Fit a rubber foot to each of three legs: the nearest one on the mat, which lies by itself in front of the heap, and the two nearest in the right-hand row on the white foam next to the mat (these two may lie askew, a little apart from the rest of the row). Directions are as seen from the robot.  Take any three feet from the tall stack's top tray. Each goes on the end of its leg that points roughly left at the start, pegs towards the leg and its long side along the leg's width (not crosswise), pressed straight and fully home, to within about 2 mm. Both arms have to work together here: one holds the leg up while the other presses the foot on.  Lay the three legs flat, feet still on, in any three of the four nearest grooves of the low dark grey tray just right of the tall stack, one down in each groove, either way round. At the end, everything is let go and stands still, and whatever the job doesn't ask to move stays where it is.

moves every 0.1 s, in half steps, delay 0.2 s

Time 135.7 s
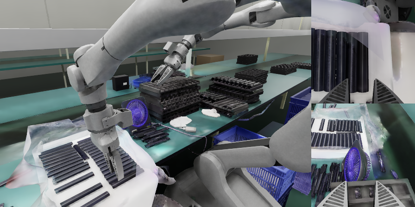C521 R501567498438571466443490582047e634493497 L471613378514599505564495423041e519478344

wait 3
R499504498500500500486 L503502495504500499500
R499510498500500500486 L506506492507500496500
R499512496500500500485 L510512485511498495500
R499512498500500500492 L516514481513498494500
R501514502 L514512482511498493500
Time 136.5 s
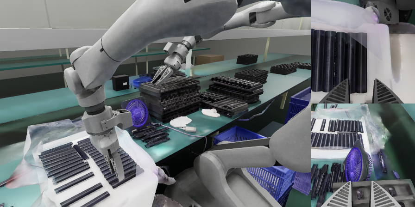C521 R502568496438571465443490581029e634493496 L472614377515598509564497423041e519479344

R501516504 L510510485507500496500e497510511
R501516504 L504508493
R501514504 L491492513
R501512504 L495494512
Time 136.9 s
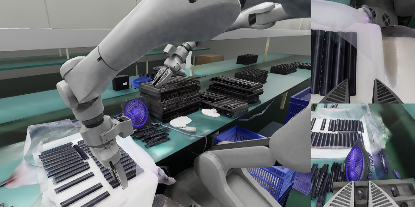C521 R501570496438570465443490581023e633495496 L475617372519597515565499424041e519481343

R501512504 L498496507
R503510505 L500498506
R503510505 L499500504
R503508505 Le496496516
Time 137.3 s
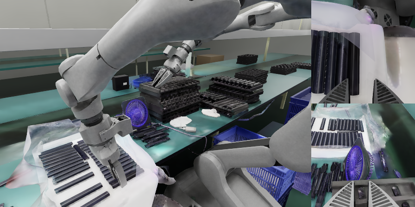C521 R501571496438570465443490581023e633496495 L474616374518597516565500424041e519481344

R503508503 Le496496518
R503506503 L489488513
R503506503
R503506503 L506504490
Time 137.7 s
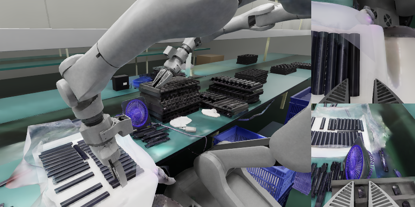C521 R501572496438570465443490581023e633496495 L474616375518597516564500423041e518480345

R503506503 L505504495
R501504502
hold
hold
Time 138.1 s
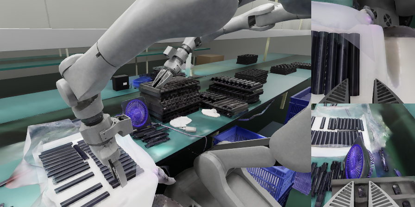C521 R501572496438570465443490581023e633496495 L474616374519597515564500423041e518480346

hold
hold
hold
hold
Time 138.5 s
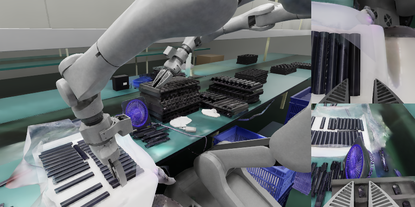C521 R501572496438570465443490581023e633497495 L474616374518597516564500423041e518480346

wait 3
R501502504
R503502505
R503504505
R503504503
R502502501
R502502501
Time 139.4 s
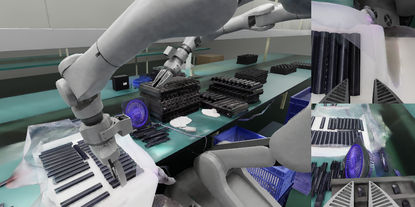C521 R501572496438570465443490581023e633497495 L474616374518597516564500424041e518480346

R501502504
R501502502
R501502502
hold
hold
